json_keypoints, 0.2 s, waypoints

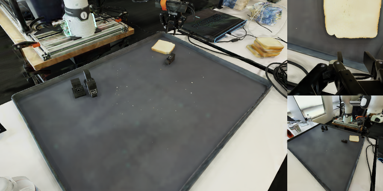R 348 328 48, 0 0 -100, -93 -36 1, 42. Camera 893 -380 466, -50 48 -72, 67 74 3
{"arm": {"points": [348.1, 328.3, 168.4, 376.3, 338.7, 48.2, 318.8, 316.9, 48.6]}}

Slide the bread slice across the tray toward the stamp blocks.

{"arm": {"points": [343.5, 324.8, 155.8, 371.6, 335.6, 35.7, 314.8, 313.7, 35.9]}}
